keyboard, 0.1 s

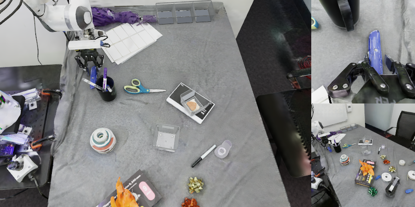R -311 875 610, 4 83 -56, -100 -1 -8, 46. Camera 894, 0 89 45, 100 0 0

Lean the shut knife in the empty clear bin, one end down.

> r1 x41
